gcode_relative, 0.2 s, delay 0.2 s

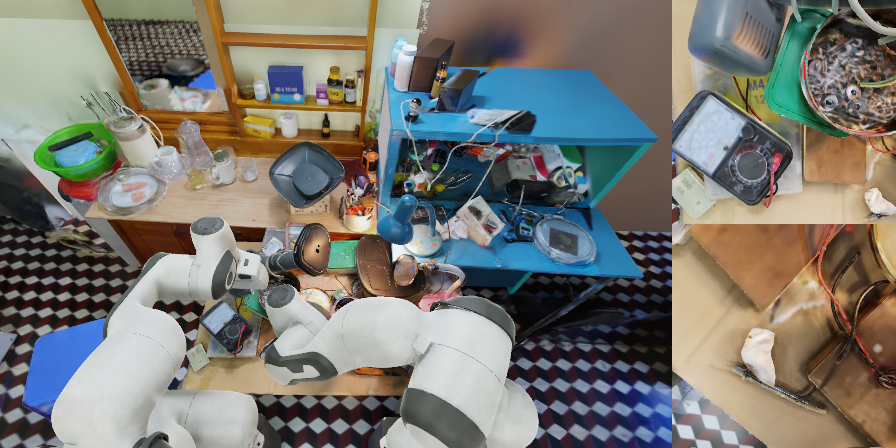R 213 77 169, -9 -9 -99, 67 -74 0, 46. L 325 258 307, -2 1 -100, -1 -100 -1, 78. Camera -112 -23 1149, 63 0 -78, 2 -100 2

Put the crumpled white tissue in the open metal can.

T1 G91 G1 X-0.6 Y3.2 Z-4.4 A0.3 B-0.1 C0.7 S46.0
